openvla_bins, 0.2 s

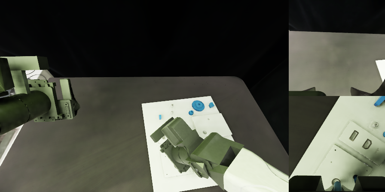R 124 243 449, -16 39 91, 76 -53 36, 14. L -242 36 374, -3 -24 97, 100 -3 2, 72. Camera 564, 0 -56 -83

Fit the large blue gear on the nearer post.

128 128 128 128 128 128 0 128 128 128 128 128 128 249
